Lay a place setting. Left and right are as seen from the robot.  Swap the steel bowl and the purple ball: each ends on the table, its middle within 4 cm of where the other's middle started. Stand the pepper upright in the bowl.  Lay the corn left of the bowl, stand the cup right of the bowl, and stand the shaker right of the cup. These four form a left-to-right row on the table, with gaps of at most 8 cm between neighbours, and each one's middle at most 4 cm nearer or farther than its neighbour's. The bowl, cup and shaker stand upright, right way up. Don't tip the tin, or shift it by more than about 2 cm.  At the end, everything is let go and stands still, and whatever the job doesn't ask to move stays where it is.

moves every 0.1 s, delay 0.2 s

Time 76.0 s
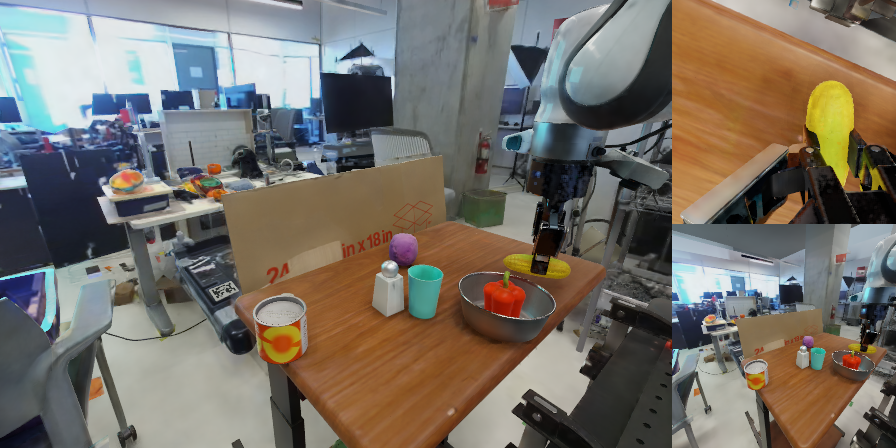C520 R578562369501600501454501411024e607408302

R499503501
R499503502
R498503502
R498503502
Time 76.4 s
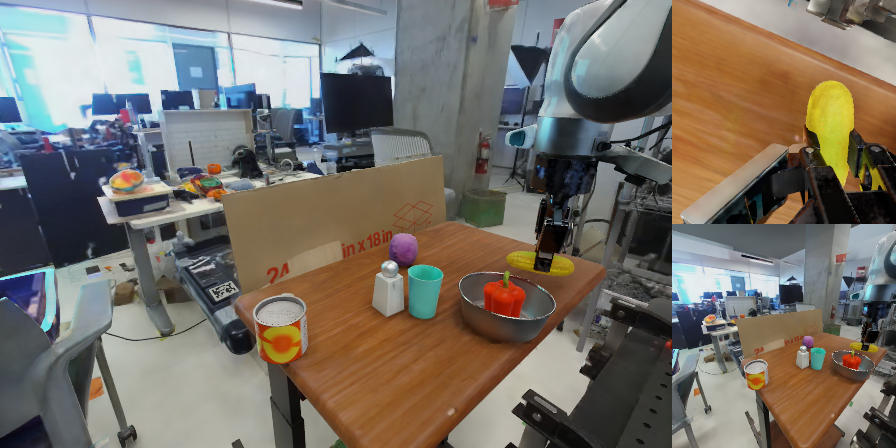C520 R578561368500600500453501412024e607408301

R498503502
R499503502
R499503502
R499503503
R499502503
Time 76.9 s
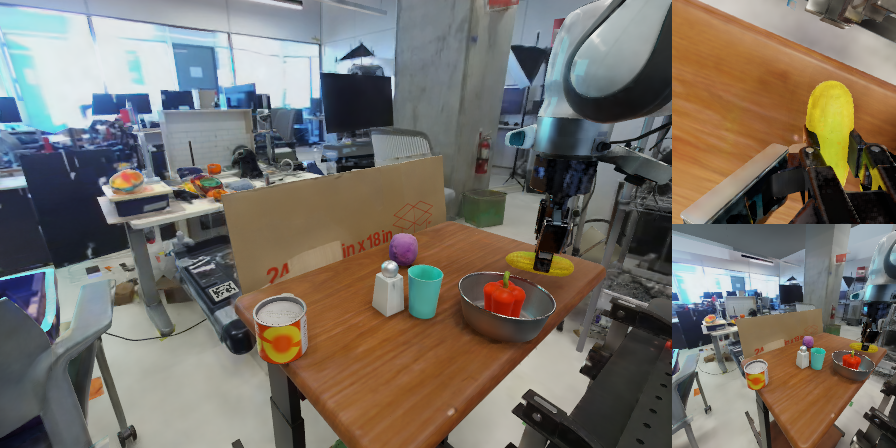C520 R578561368500600500453500412024e607408301

R499502503
R499501503
R499500503
R500500502
